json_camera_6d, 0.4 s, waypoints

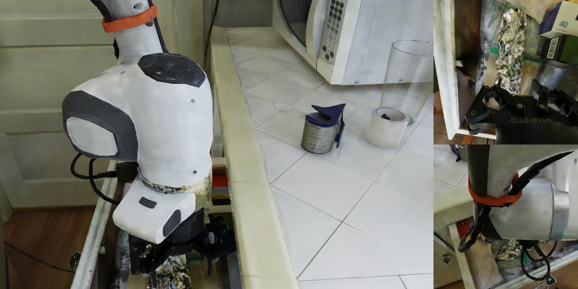R -56 207 540, -3 84 54, 96 -13 24, 82. Camera 319, 0 -83 -55
{"arm": {"position": [-0.056, 0.207, 0.540], "rotation": [-0.274, -0.528, 0.804, 0.961, -0.127, 0.244], "gripper": 0.082}}

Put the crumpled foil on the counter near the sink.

{"arm": {"position": [-0.088, 0.148, 0.571], "rotation": [-0.233, -0.545, 0.806, 0.970, -0.067, 0.234], "gripper": 0.082}}
